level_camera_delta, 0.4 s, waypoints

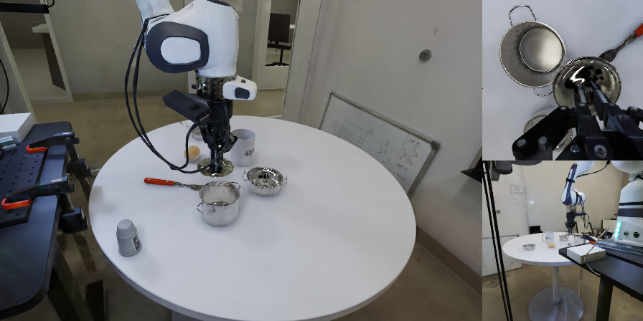R -43 347 575, 0 100 1, -65 0 76, 16. Camera 458, 3 52 85, 100 -6 0

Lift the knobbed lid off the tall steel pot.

R493534576499483501484
